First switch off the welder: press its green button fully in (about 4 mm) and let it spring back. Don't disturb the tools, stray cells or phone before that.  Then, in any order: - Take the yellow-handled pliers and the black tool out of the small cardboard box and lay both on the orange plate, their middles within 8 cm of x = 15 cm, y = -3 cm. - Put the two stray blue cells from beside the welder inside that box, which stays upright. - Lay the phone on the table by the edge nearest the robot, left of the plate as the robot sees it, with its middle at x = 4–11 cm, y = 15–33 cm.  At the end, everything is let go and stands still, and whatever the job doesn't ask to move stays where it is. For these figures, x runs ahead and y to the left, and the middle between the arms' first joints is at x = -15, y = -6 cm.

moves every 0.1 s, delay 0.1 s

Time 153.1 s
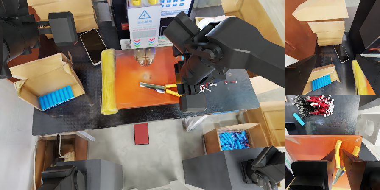C568 R524630312487599511511513401011 L442586331497563578600501503086

hold
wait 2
R500499500500501501514
R500499501500501501513
R501490500500500500512
R502483500
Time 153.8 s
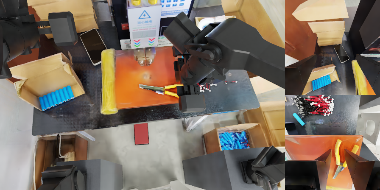C568 R523630312487598512510513401025 L442586331497563578600501503086

R505477502500500501500
R508476504501500502500
R514481510
R517487514500500502500
R525497525
